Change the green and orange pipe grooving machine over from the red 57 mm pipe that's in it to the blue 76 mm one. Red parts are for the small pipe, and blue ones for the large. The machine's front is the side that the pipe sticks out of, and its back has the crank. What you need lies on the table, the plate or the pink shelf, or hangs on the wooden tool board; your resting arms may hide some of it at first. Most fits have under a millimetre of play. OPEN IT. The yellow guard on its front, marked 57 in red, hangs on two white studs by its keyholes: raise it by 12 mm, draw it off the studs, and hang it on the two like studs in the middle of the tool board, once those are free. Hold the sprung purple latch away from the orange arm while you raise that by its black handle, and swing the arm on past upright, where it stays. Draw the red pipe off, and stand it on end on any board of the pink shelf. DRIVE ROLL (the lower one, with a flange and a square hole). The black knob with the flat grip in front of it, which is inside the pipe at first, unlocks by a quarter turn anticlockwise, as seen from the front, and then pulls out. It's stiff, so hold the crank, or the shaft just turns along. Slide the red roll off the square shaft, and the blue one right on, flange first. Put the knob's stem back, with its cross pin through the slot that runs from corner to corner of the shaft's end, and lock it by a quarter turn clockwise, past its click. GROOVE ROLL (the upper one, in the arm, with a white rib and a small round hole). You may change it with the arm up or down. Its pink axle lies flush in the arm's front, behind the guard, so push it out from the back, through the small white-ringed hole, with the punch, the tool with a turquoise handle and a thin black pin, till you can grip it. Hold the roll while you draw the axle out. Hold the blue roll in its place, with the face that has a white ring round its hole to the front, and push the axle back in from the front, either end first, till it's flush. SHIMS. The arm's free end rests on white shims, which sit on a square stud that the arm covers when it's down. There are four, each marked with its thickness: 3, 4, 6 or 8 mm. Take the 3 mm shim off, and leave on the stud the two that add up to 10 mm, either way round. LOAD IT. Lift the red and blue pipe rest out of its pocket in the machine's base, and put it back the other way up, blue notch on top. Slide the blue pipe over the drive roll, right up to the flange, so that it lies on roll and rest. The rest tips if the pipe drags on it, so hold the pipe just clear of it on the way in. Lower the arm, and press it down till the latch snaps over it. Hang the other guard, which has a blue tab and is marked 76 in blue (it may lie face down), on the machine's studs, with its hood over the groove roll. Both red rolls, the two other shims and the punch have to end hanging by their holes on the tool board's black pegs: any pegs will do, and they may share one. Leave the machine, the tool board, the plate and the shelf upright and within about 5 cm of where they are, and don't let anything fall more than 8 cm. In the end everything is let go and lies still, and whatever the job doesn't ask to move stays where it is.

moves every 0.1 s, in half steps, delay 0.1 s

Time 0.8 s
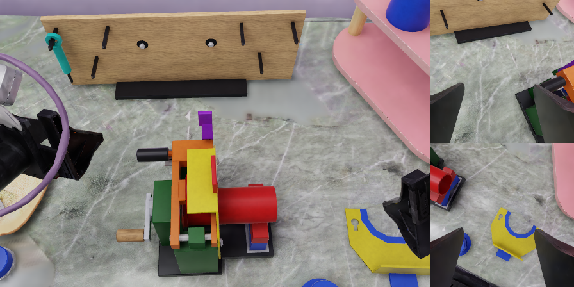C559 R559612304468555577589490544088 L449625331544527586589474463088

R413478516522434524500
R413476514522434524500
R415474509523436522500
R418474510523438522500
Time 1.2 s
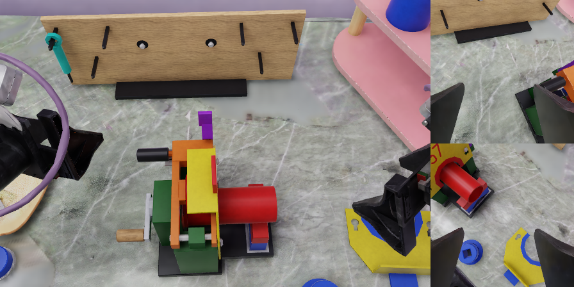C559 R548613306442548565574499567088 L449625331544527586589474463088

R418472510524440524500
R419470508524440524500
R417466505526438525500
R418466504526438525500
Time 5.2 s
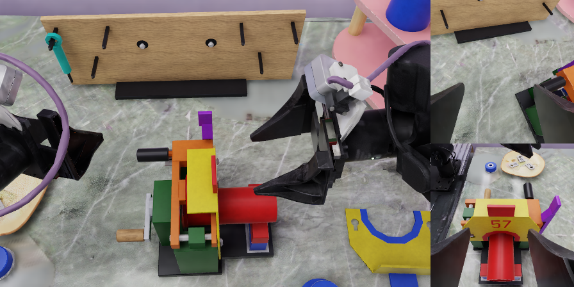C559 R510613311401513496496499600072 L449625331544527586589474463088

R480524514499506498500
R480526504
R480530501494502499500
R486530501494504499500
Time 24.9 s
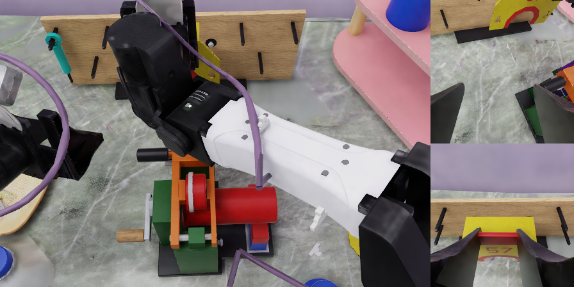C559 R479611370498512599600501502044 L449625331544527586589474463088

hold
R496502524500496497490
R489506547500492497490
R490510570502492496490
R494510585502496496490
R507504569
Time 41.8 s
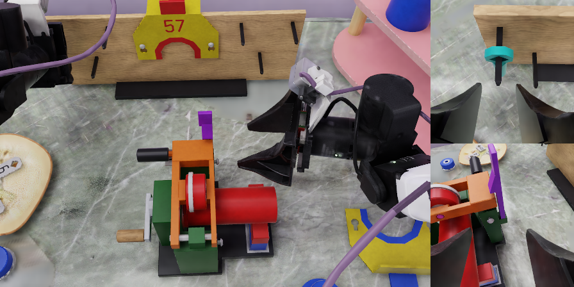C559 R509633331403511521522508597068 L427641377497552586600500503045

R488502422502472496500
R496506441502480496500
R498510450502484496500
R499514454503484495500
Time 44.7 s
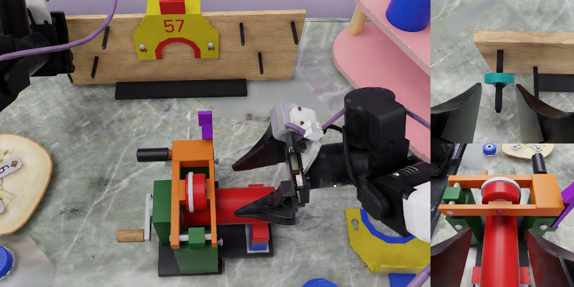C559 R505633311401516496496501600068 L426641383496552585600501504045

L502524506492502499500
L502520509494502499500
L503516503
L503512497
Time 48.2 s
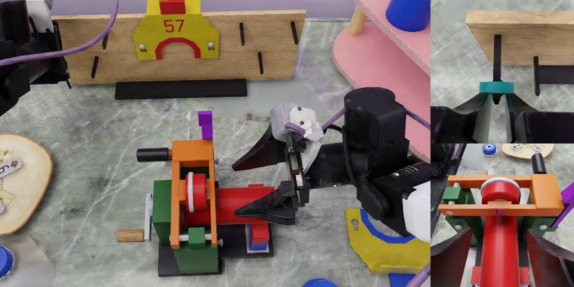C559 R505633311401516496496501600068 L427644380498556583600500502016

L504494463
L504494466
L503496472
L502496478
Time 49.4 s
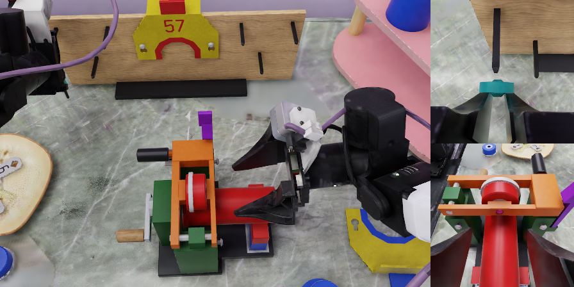C559 R505633311401516496496501600068 L427643374497556583600501503016

hold
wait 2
L506502485495498484490
L512502467489496468490
L514504453484492454490
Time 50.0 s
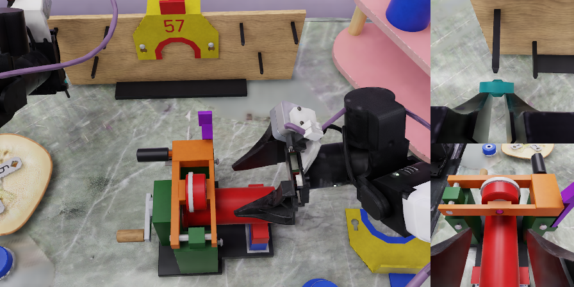C559 R505633311401516496496501600068 L427643374497556583600500503016

L516506443480490447490
L512504439476488442490
L513506433475488440490
L520502422474488439490
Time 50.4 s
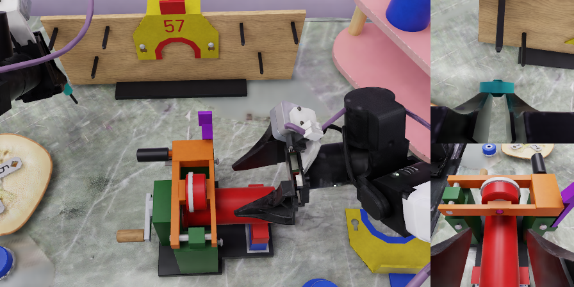C559 R505633311401516496496501600068 L430641368506558581597476510016

L523498414474488439490
L527492406475490438490
L529492402475490438490
L532492397474490439490
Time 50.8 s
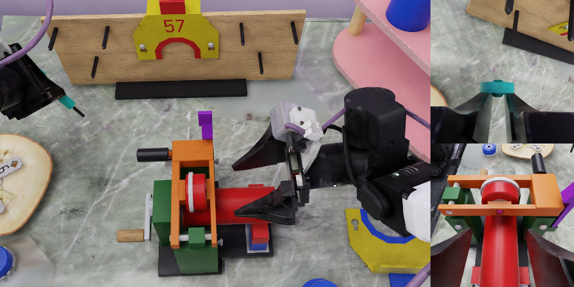C559 R505633311401516496496501600068 L432638357517561578586452519016

L534494396475490440490
L528500421478494454490
L531502421478494456490
L534500421476494455490
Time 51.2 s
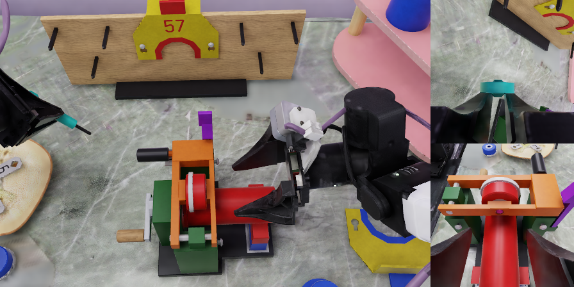C559 R505633311401516496496501600068 L435634345526559576571434526016

L530508429477496462490
L532498425480494457490
L533494427484492454490
L540502419481488448490
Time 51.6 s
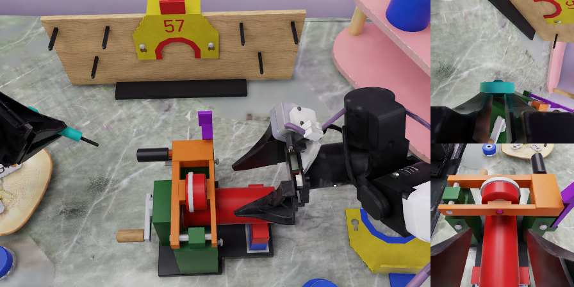C559 R505633311401516496496501600068 L439632336533557575557425532016

L543500419482484445490
L550498431482484443490
L555500440483484441490
L562504453486486442490
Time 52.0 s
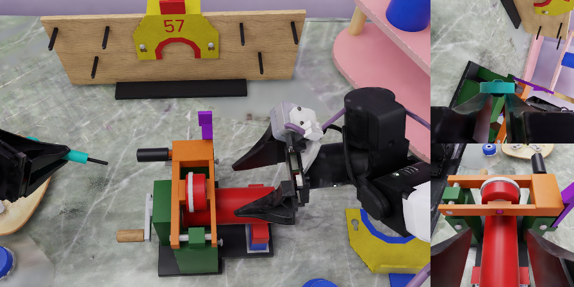C559 R505633311401516496496501600068 L443631325537552577538416538016

L563506460489482442490
L562514468489484445490
L555518479489484452490
L541516490490484462490
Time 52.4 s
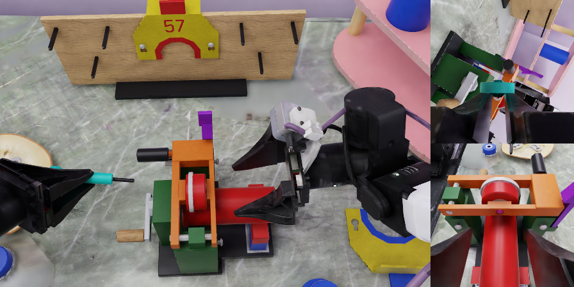C559 R505633311401516496496501600068 L454633315547543577510411544016

L533512496491490473490
L526504500495494484490
L523504500495500491490
L522508498495502497490
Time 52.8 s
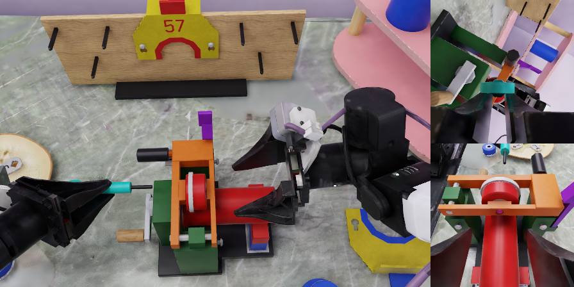C559 R505633311401516496496501600068 L460635313550540577497412547016

L517514496494502499490
L516518495493504501490
L516522495493504501490
L516522495493504501490
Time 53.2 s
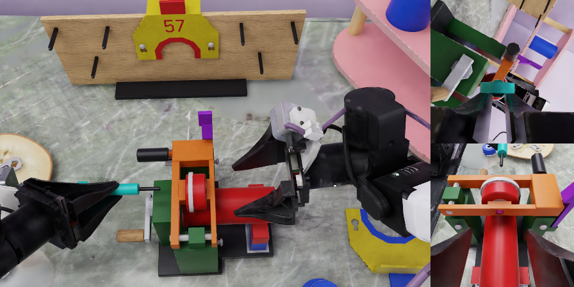C559 R505633311401516496496501600068 L462634312551539577496412547016

L516522495493504501490
L510520497494502502490
L504516502494502502490
L503516503494500502490
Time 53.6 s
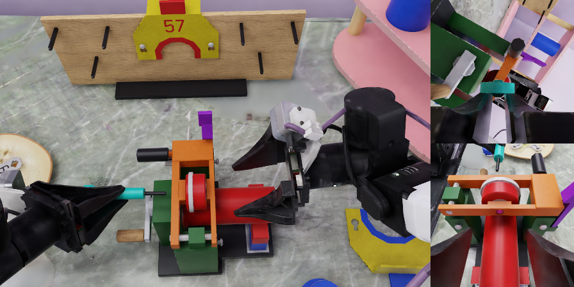C559 R505633311401516496496501600068 L465635311553539575496412548016

L501516502494500502490
L501514502
L501512502
L503508500
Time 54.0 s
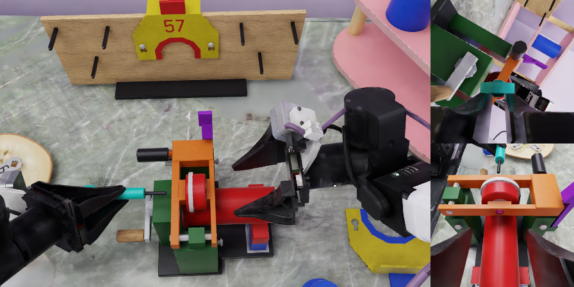C559 R505633311401516496496501600068 L465636311552540575496413549016

L502506499
hold
hold
hold
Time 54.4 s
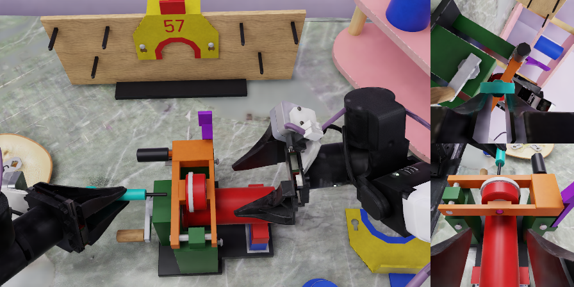C559 R505633311401516496496501600068 L465637311552541574497414550016

L502496506501498502490
L503494510501494502490
L508494507501496502490
L511492504500500500490
L513488500
L511488501502502499490
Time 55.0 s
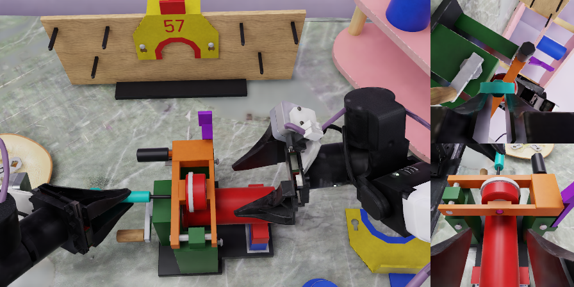C559 R505633311401516496496501600068 L466638311552543574498414551016

L507486502
L507484502
L507484502
L507484502
L507484502
L507484502
L507484502
L507484502
L503486500505506496490
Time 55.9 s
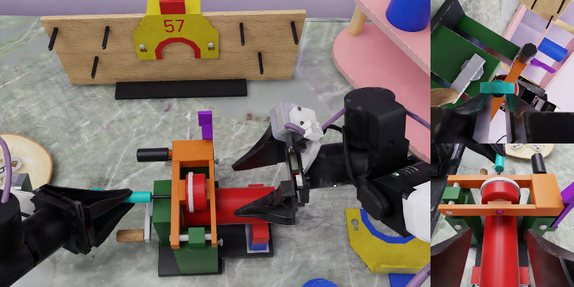C559 R505633311401516496496501600068 L466638311551543574498414551016

L499488498505508496490
L494484502505506496490
L493482503505504496490
L489484506
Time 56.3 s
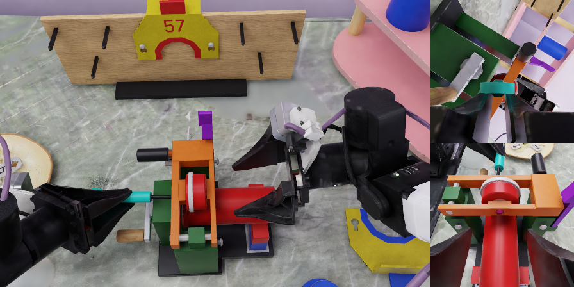C559 R505633311401516496496501600068 L466638311553543573498414552016

L494486505
L499488506
L499488506
L498488507
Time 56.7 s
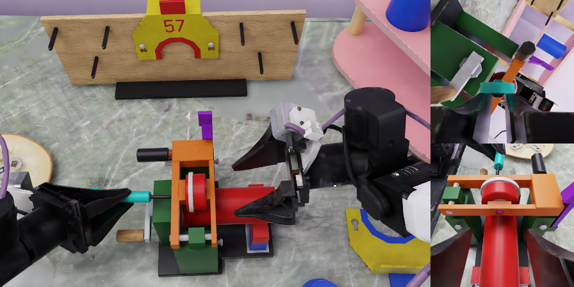C559 R505633311401516496496501600068 L466638311554542573497415552016

L495490507
L495490507
L495490507
L495490507
L495490507
L497492505
L495494504
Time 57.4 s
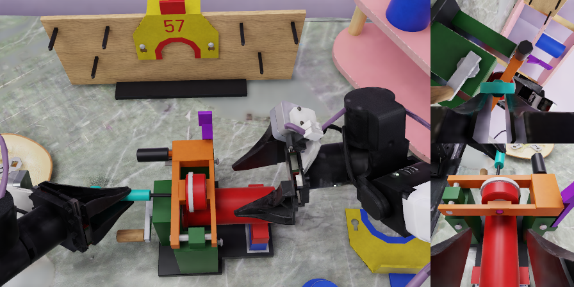C559 R505633311401516496496501600068 L466637311554542573497414551016

L497498503
hold
hold
hold
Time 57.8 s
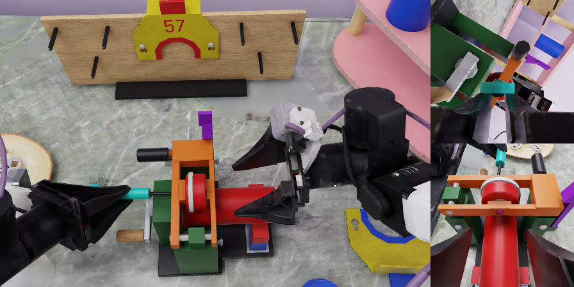C559 R505633311401516496496501600068 L466636312553541574497414550016

L498498501
hold
L503500503
L505502506
L507502505
L504504505
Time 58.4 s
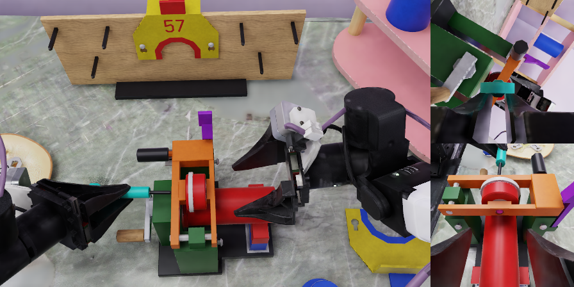C559 R505633311401516496496501600068 L466636312553541574497413549016

L503504500
L503504500
L503504500
L504504499
L503504497
L502504499
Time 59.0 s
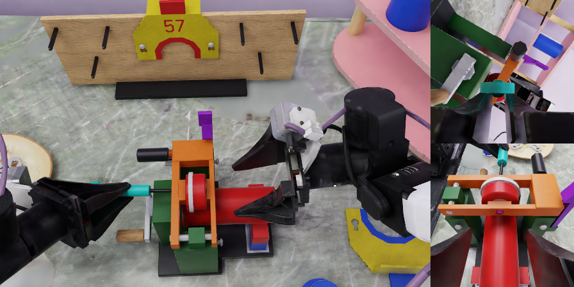C559 R505633311401516496496501600068 L466636313553540575497413549016

L502504499
L502504499
hold
hold
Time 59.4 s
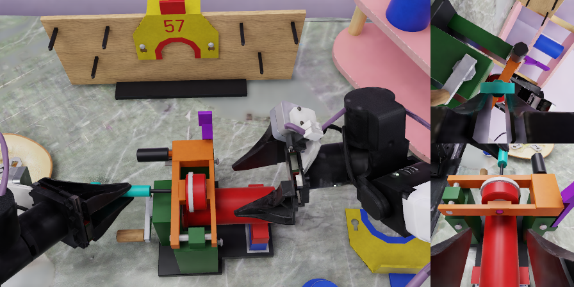C559 R505633311401516496496501600068 L466636313553541574498413549016

hold
L504502499
L510502500
L516500500
L522498498
L515494503
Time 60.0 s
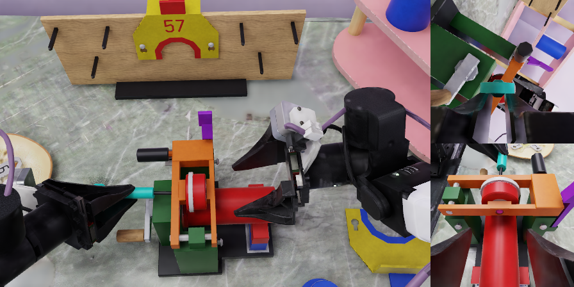C559 R505633311401516496496501600068 L468637312553542574498414551016

L514494501
L515496503
L515494503
L515494503
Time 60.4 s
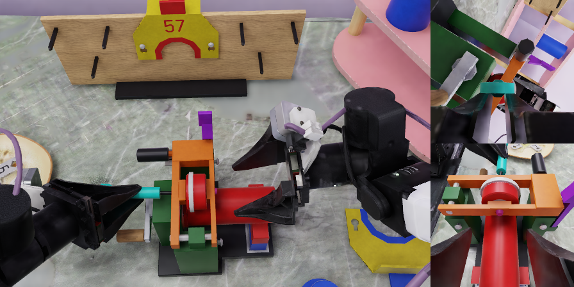C559 R505633311401516496496501600068 L470637312553542574498414550016

L515494503
L513494503
L515494503
L515494503
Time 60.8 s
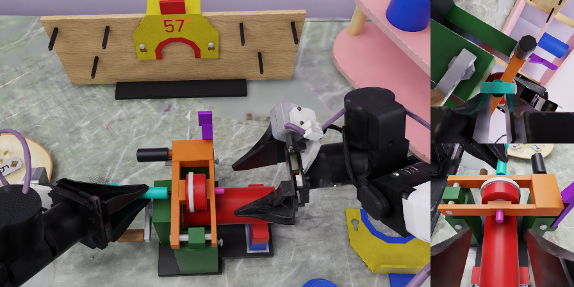C559 R505633311401516496496501600068 L473637312553542574498414550016

L514494504
L508494504
L505494503
L500500500500500500490
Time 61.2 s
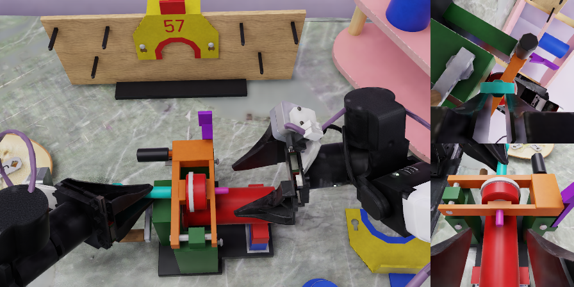C559 R505633311401516496496501600068 L474637312553542574498414550016

hold
L499500498
hold
L486508486497508503490
L472516471494516505490
L449514472495518509490
L431514476497518515490
L435512486498520530490
L441508494500522541490
